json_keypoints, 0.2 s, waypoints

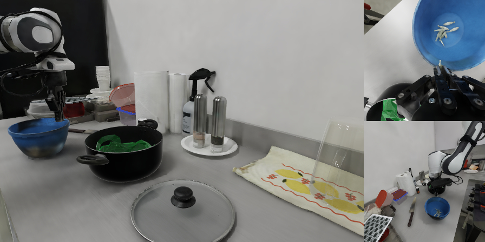R 469 242 144, -2 -1 -100, 58 81 -2, 9. Camera 239 -596 368, 68 68 -29, 71 -70 2
{"arm": {"points": [471.0, 242.6, 263.6, 460.6, 229.7, 143.9, 477.5, 253.3, 143.4]}}

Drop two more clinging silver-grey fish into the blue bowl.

{"arm": {"points": [426.2, 305.4, 203.7, 419.9, 297.1, 83.7, 432.6, 312.8, 83.6]}}
